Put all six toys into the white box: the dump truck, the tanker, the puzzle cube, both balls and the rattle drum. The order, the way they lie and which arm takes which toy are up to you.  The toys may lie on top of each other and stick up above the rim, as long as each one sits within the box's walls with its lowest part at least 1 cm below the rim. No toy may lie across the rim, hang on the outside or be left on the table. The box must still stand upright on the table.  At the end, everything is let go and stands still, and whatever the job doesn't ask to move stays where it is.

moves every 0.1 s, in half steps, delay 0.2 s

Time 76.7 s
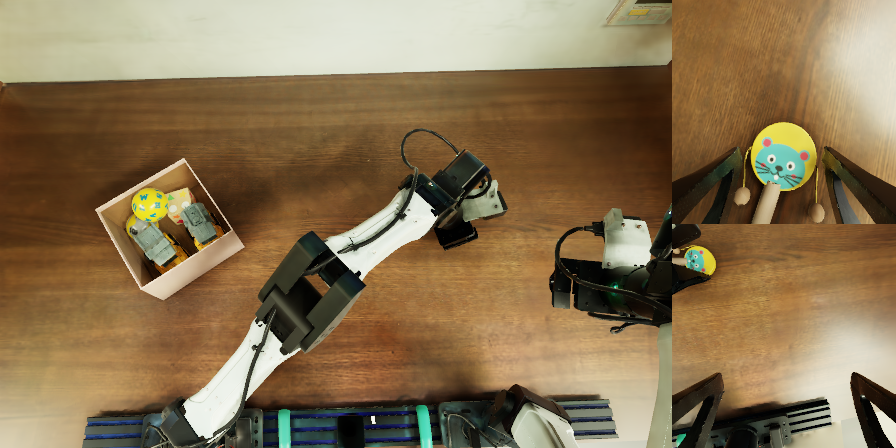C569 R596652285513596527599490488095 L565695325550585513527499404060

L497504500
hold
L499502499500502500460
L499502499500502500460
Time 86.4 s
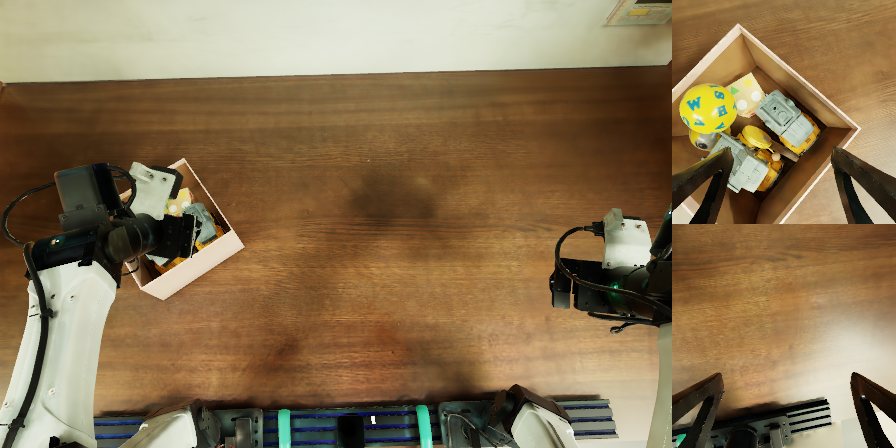C569 R596652285513596527599490488095 L434663312511586550598499481077

L506490483
L504490487
L503490492
L503490492
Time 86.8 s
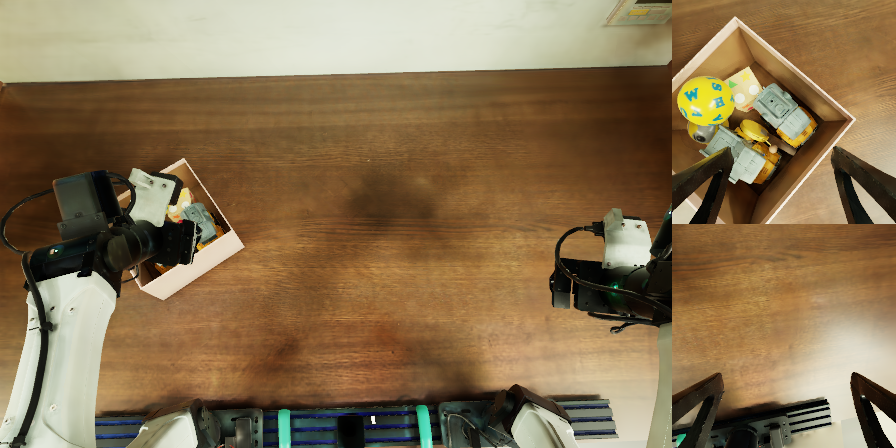C569 R596652285513596527599490488095 L435662310511586550598499481077

L503490494
L503490494
L501492496
L503496497
hold
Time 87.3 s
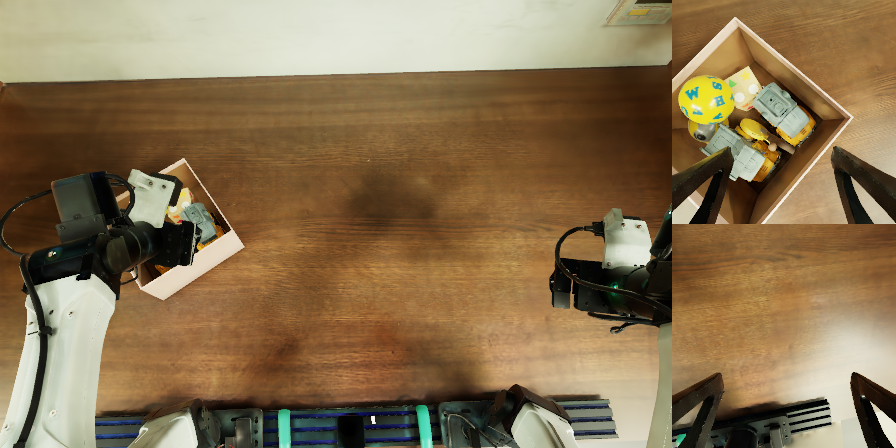C569 R596652285513596527599490488095 L435661310511585551598499481077

hold
hold
hold
hold
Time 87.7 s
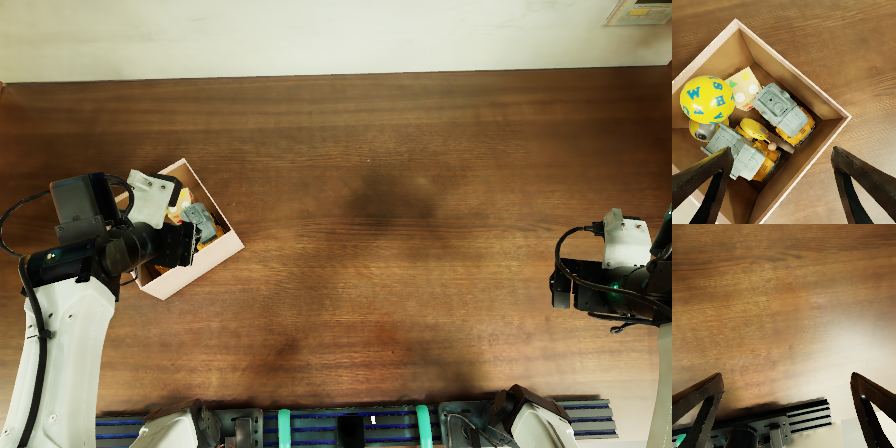C569 R596652285513596527599490488095 L435661310511585551598499481077

hold
hold
hold
hold
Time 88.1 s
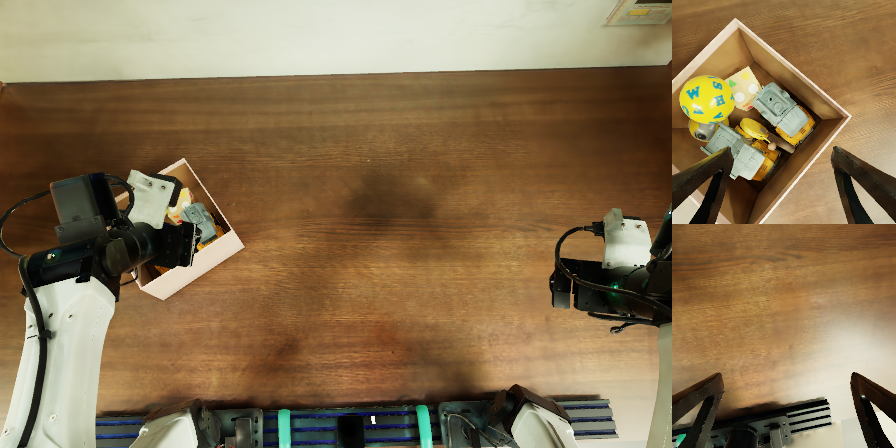C569 R596652285513596527599490488095 L435661309511585551598499481077

hold
hold
hold
hold
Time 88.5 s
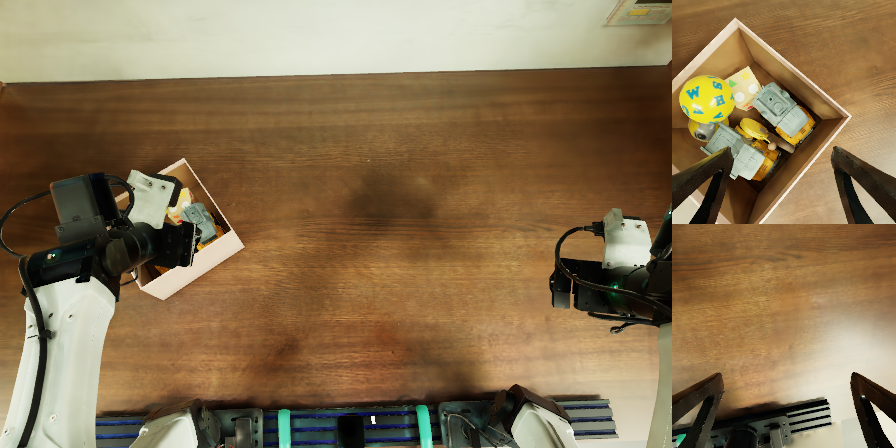C569 R596652285513596527599490488095 L435661309511585551598499481077

hold
hold
hold
hold
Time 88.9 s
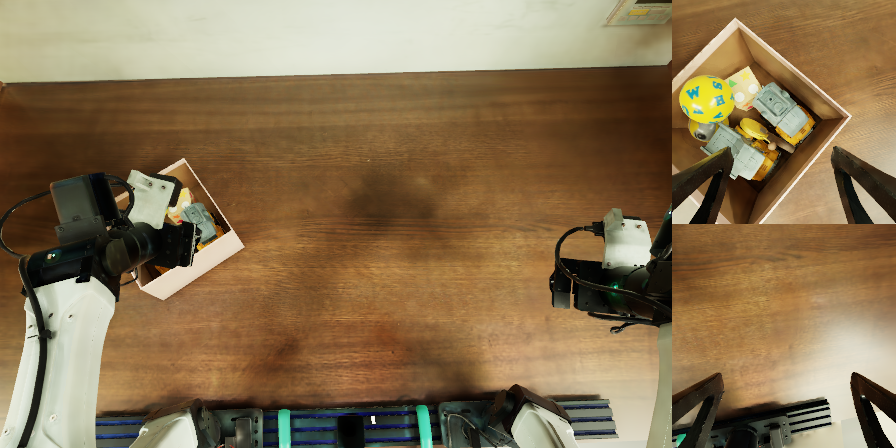C569 R596652285513596527599490488095 L435661309511585551598499481077

done
